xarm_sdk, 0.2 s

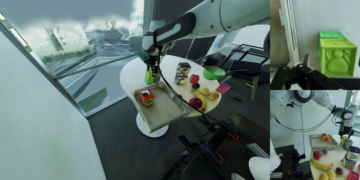R 746 20 94, -1 0 -100, 97 -23 -1, 87. Camera 311 446 516, 59 -37 -72, -54 -84 -1
arm.set_servo_cartesian([745.6, 19.8, 94.0, -179.4, 0.1, 76.6])
arm.set_gripper_position(846)

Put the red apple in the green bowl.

arm.set_servo_cartesian([744.2, 19.4, 122.2, -179.6, 0.1, 76.8])
arm.set_gripper_position(850)
